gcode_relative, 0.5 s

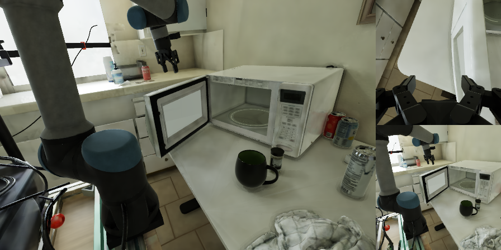R 326 481 357, 19 7 -98, 35 -94 0, 73. Camera 28 -392 469, 35 84 -42, 90 -42 -9

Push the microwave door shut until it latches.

G91 G1 X4.7 Y-10.5 Z-28.8 A-0.1 B-0.1 C0.0 S0.0
